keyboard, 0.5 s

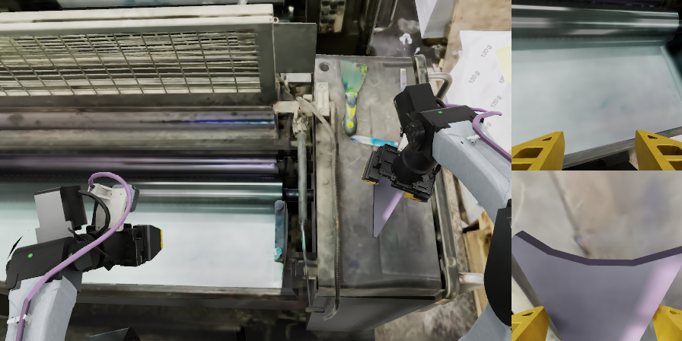R 200 791 338, -15 99 6, 92 16 -36, 65. L -262 739 230, 32 85 43, 95 -29 -14, 43. Camera 854, -7 90 43, 100 8 0

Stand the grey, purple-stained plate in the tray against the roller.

R> a54 r21 s4 i2 q1 j9 x41 L> d43 r21 w3 k1 e1 l5
